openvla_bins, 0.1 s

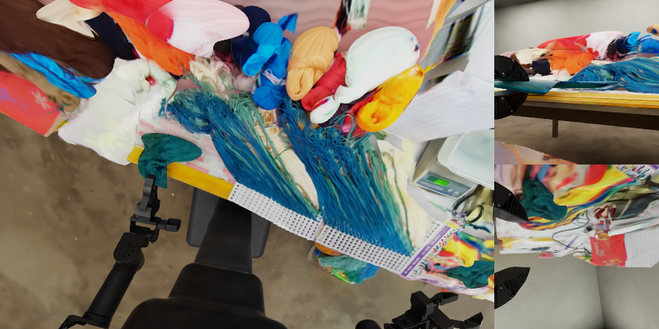R 704 454 686, 95 -29 10, 19 31 -93, 59. L -334 44 757, 23 -94 -24, 0 -24 97, 10. Camera 745, -1 24 -97

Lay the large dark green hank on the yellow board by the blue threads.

128 128 128 128 128 128 161 128 128 128 128 128 128 58
